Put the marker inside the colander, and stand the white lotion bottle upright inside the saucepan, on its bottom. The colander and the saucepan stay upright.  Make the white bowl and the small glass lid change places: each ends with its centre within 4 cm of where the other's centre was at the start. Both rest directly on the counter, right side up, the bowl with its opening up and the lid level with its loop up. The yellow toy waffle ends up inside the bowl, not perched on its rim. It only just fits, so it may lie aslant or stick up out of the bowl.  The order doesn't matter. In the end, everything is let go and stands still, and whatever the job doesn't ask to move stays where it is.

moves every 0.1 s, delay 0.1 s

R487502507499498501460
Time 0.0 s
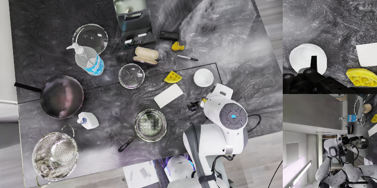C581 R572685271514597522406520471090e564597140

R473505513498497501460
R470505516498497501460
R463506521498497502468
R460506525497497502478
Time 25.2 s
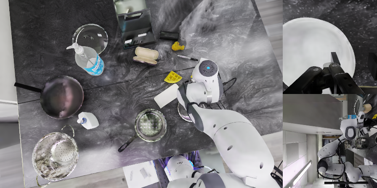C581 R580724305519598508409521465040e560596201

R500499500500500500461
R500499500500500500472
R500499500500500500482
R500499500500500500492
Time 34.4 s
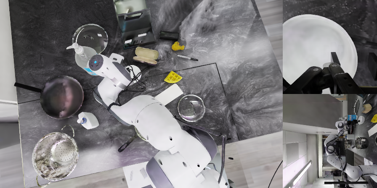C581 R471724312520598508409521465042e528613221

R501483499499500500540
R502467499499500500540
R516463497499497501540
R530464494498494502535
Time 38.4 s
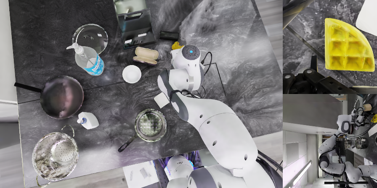C581 R546721312500600500443500418090e556598207

R499496498
R499497498
R499498499
hold
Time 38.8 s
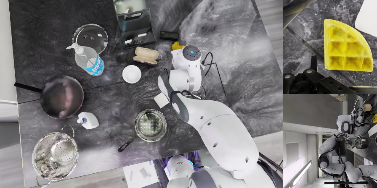C581 R546720311500600501442501418090e556598206

hold
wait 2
R499510501499499501500
R499518501
R499523502499498500500
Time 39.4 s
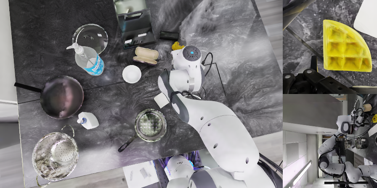C581 R546720310500600500443500418090e556598206

R499525503
R499523505
R499520505
R500517506
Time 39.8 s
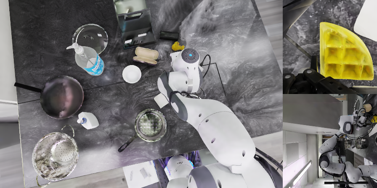C581 R545726310499600500444499417090e556599208

R500515505
R500514505501498500500
R500514505
R500512505
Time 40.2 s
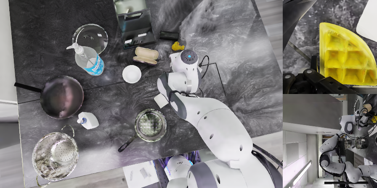C581 R545729310499600500444499417090e556600210

R500509504
R501507504
R501505504
R501505504
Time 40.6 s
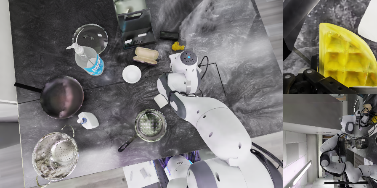C581 R545730310499600500445500417090e556600211

R501505504
R501505504
R501504504
R501502503
R501500503
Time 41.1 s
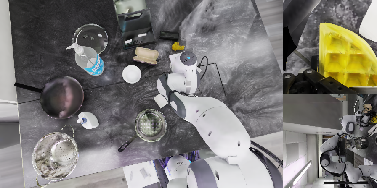C581 R545732310499600500445500417090e556601212

R501498503
R501498503
R501499502
hold
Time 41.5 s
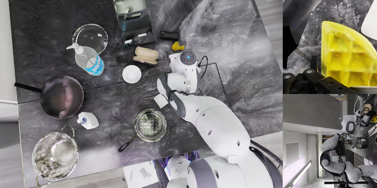C581 R545731311499600501445500417090e556601212

hold
hold
hold
hold
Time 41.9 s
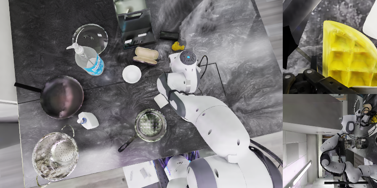C581 R545732311499600501445500416090e556601212

hold
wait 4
R500499499499501500460
R500499499499501500460
R500499500500501500460
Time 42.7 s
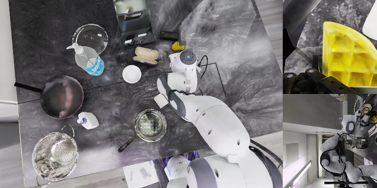C581 R545732311499600500445500416082e556601213

R500500500500501500460
R500500499500501500460
R500500499500500500460
hold
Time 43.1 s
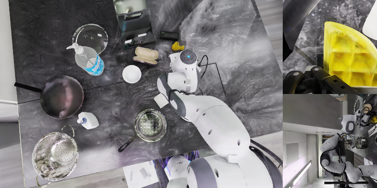C581 R546731311499600500445500416077e556601212

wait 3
R499476499
R499452499
R499453500
R499462499
R498479497
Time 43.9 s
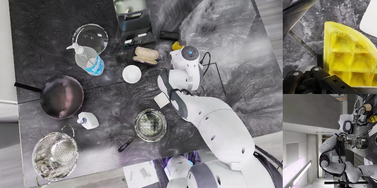C581 R546723312500600500445500416077e556599209

R497493496
R497499496
R497500497
R497500497
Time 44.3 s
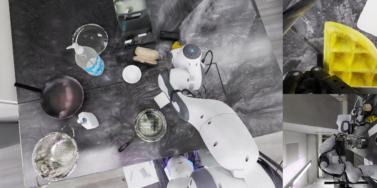C581 R546719312500600500445500416077e556598207

R497500497
R498499498
R499499499
R499498500
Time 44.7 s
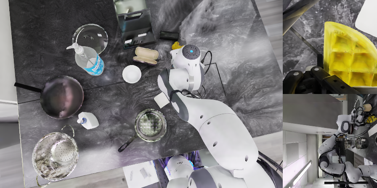C581 R545720311500600499445500416077e556598207

R500498500
R500498500
hold
hold
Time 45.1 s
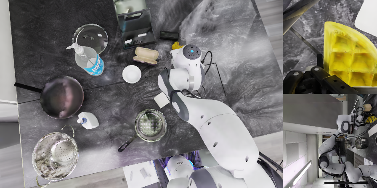C581 R545720311499600500445499417077e556598207

hold
hold
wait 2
R493487502500496498490
R487474503500492496490
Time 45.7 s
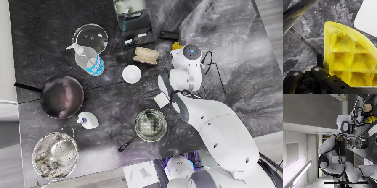C581 R545719311499600500445499416077e556598206

R477469504499486493490
R471468505499481489490
R467475506499478487490
R466483508500477487490
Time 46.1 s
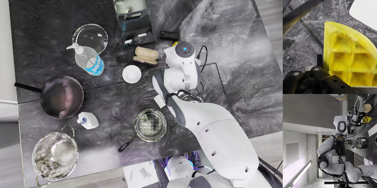C581 R538712311504600501457502410077e555597203

R468490509500477487490
R471493510500477487490
R472496512501477486490
R471498514502477486490
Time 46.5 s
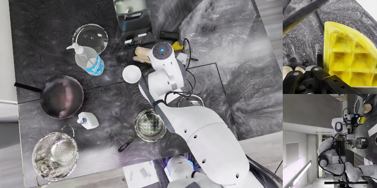C581 R527708311514599505480507402077e551596203

R469500515502478487490
R468501515502478487490
R468501516503478488490
R468501517504477488490
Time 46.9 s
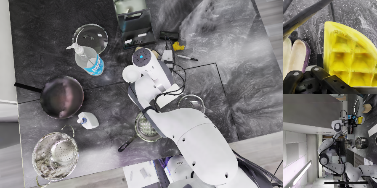C581 R516707312522597512504511401077e548597203

R468501517505477488490
R466501518506477489490
R465502519507477490490
R463502520508477491490
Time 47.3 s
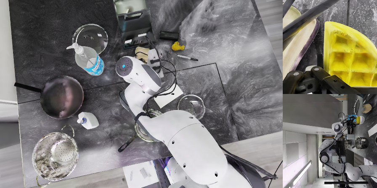C581 R507706313528593522529514405077e545598204

R463504520508477492490
R463505519509476492490
R463506518509476493490
R463508516509476493490
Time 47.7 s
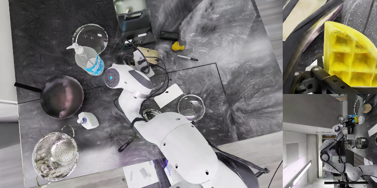C581 R496706315529589536551517416077e542599205

R463513515509476494490
R464516513509477494490
R473515511507483496490
R483520509504490497490
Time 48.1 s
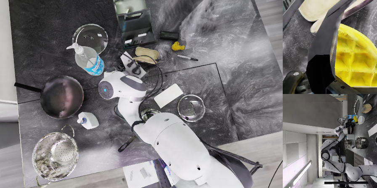C581 R486708317524584549570520432077e540600206

R490522509503495499490
R494523510503498500490
R495523509503499500490
R495521509503500501490
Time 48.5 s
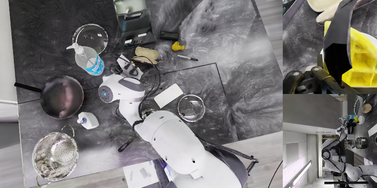C581 R484713318522583551575519437077e539601209

R495518509503500501490
R495516509503500501490
R495515509503500501490
R495515508503500501490
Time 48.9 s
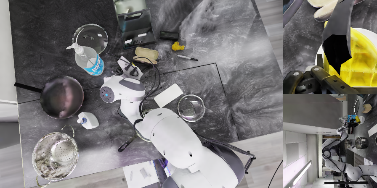C581 R484717318522583551576519438077e538603211

R495514508503500501490
R495511508503501501490
R495508508503501501490
R495506509504501501490
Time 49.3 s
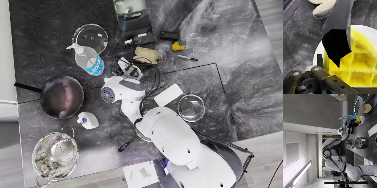C581 R484720318521583551576519438077e538603212

R495504509504500500490
R496505509503500500490
R496505507
R496503507
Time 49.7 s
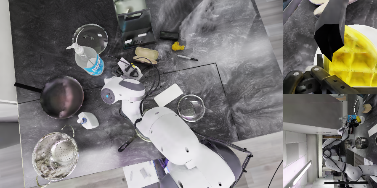C581 R483720318522582553576520438077e537604212

R497501506
R498500504
R499499502
hold
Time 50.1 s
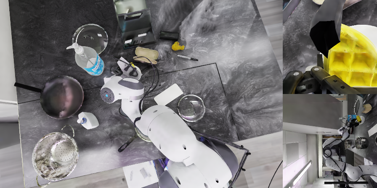C581 R482721320521582553576520438077e536605213

hold
hold
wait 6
R501499499500500500514
R501499499500500500513
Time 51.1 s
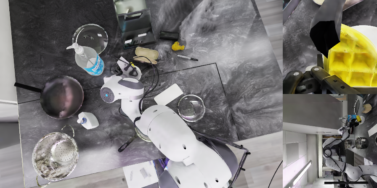C581 R482721320521582554576521438077e536605214

R501499499500500500513
R501499498500500500507
R501499499
R501499499
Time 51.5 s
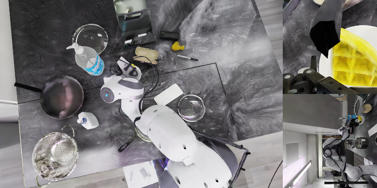C581 R482721320521582554576521438090e536605213

R501499499
R501499498
R501499499
R501499498
R501499498
R501499498
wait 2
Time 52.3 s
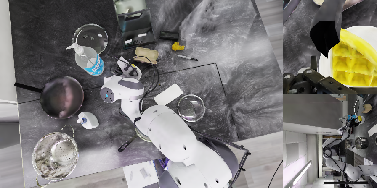C581 R482721320521582554576521438090e536605213

hold
hold
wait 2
R500483501
R500465501
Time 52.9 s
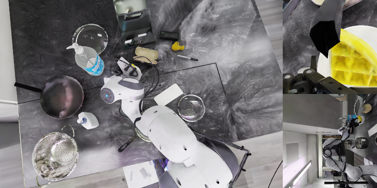C581 R483720320521582554576521438090e537604212

R513455504498505501500
R528452506495510502500
R542466509492514503500
R548481511491515504500
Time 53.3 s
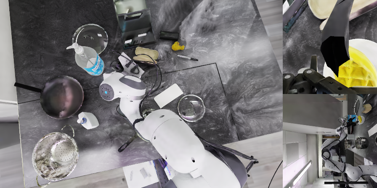C581 R486709321522583552572522434090e539601208

R542495510491514503500
R540503511491514504500
R539506512490514504500
R535506512491513504500
